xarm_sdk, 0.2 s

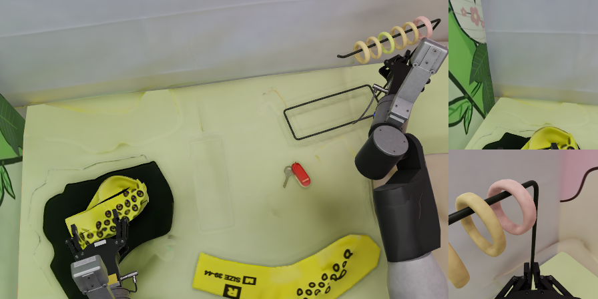R 599 -349 193, 81 -48 -34, -54 -84 -10, 4. L 357 266 144, 93 22 -29, 22 -97 -1, 69. Camera 141 59 1091, 33 -4 -94, -12 -99 0
right.set_servo_cartesian([598.5, -349.1, 192.8, -163.8, -69.0, -47.8])
right.set_gripper_position(48)
left.set_servo_cartesian([356.6, 265.8, 144.3, -178.2, -73.1, 11.2])
left.set_gripper_position(836)

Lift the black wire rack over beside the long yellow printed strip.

right.set_servo_cartesian([598.4, -349.1, 195.0, -163.6, -69.2, -48.0])
right.set_gripper_position(0)
left.set_servo_cartesian([356.5, 265.9, 144.1, -178.3, -73.0, 11.3])
left.set_gripper_position(850)
